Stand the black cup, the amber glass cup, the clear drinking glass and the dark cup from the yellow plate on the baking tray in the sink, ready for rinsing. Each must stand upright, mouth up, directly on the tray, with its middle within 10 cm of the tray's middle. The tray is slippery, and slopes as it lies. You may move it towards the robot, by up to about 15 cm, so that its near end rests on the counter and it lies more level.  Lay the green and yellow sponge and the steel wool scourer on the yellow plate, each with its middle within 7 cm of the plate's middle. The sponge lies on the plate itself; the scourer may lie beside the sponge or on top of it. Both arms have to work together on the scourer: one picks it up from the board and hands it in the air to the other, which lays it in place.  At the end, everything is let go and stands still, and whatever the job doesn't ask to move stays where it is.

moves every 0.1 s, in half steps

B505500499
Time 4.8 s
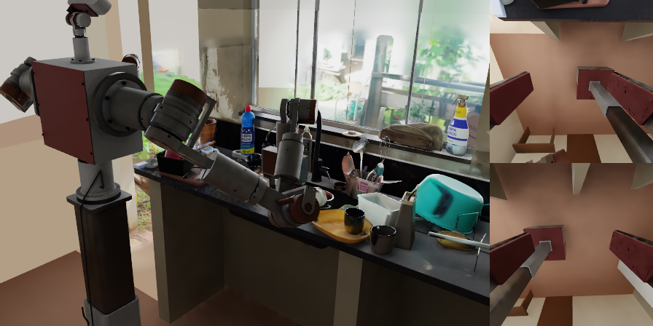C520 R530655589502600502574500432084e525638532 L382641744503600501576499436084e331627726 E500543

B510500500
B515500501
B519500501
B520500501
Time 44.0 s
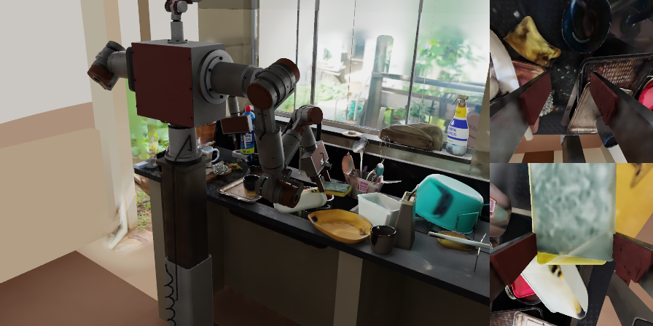C520 R580682671537593498458515411073e517656616 L493682808517598493591482462043e404614786 E500543

R528624390e445518373
R518604390497502500500e450508387
R508564423e465502426
R503522468e486500473
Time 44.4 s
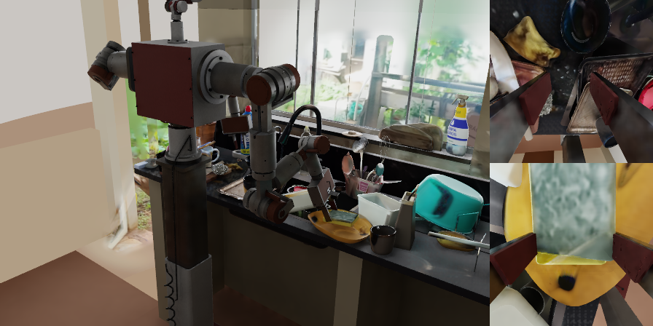C520 R584700652537593496457513411073e508658596 L494682808517598493591482462043e404614786 E500543

R499504493
hold
hold
hold
R501510502
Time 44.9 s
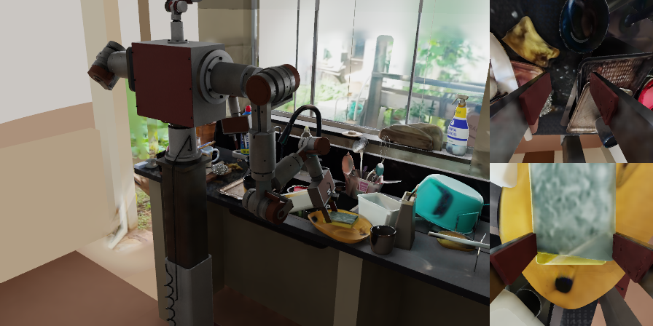C520 R584701651537593496457513411073e507658595 L494682808517598493591482462043e405614786 E500543

R501518502
R500520500
R500520500
R500518500502502499500
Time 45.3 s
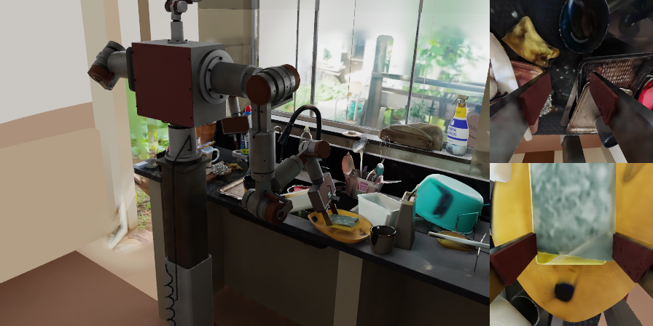C520 R585704652537593497457514411073e507658594 L494682808517598493591482462043e405614786 E500543

R498518501
R498520501
R500518500
R500510500500500500514
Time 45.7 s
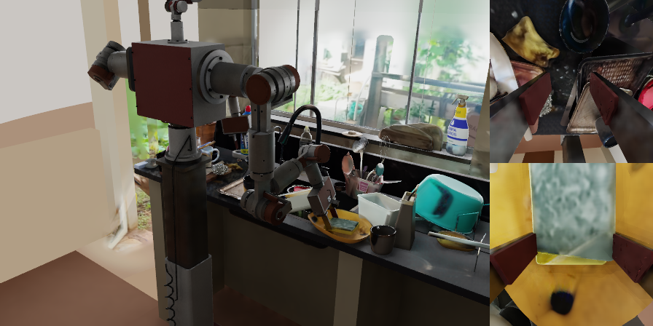C520 R585708652538593497456515411073e506658593 L494682808517598493591482462043e405614786 E500543

R500502500500500500511
hold
hold
hold
hold
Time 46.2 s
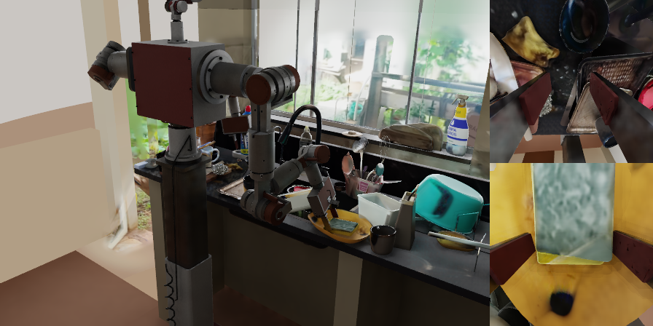C520 R585708652538593497456515411083e506658593 L494682808517598493591482462043e405614786 E500543

R493480501
R486462501
R488454507501500502500
R493450508502498503500
